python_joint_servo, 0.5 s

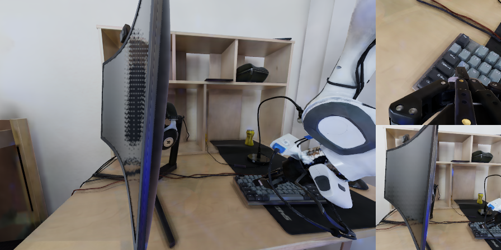R joints 4 16 -1 -149 145 145 11, 483 71 64, 66 37 -66, 48 -88 -1, 0. Camera 125 382 342, 97 -15 -17, -16 -99 0
arm.servo_j([0.065, 0.273, -0.018, -2.593, 2.530, 2.530, 0.193])
arm.gripper.move(0.000)

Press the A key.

arm.servo_j([0.066, 0.303, -0.019, -2.550, 2.498, 2.565, 0.200])
